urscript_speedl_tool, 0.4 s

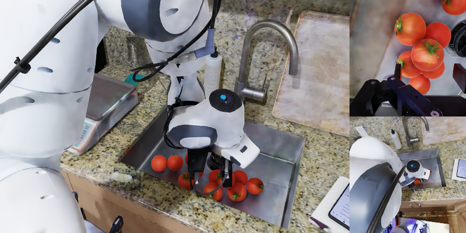R 158 692 572, 14 97 20, 2 -21 98, 73. Camera 825, 0 63 77, 100 0 0

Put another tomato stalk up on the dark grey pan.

speedl(in_tool([0.001, 0.000, -0.001, -0.01, -0.01, -0.02]), a=5)
rq_move(45)
